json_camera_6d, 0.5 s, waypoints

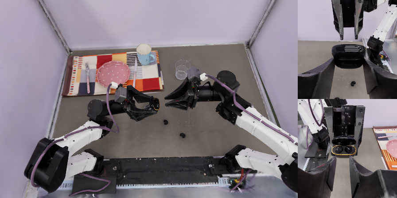R 71 5 722, -100 3 1, -2 -84 54, 26. L 15 23 751, 96 -17 -24, 2 86 -51, 54. Camera 951, -5 -50 -87
{"right": {"position": [0.071, 0.005, 0.722], "rotation": [-0.025, -0.541, -0.840, -0.025, -0.840, 0.542], "gripper": 0.026}, "left": {"position": [0.015, 0.023, 0.751], "rotation": [-0.292, -0.487, -0.823, 0.021, 0.857, -0.515], "gripper": 0.054}}

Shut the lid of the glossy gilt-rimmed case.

{"right": {"position": [0.068, 0.000, 0.714], "rotation": [-0.059, -0.524, -0.850, -0.016, -0.851, 0.525], "gripper": 0.020}, "left": {"position": [0.015, 0.024, 0.751], "rotation": [-0.291, -0.487, -0.823, 0.018, 0.857, -0.514], "gripper": 0.013}}
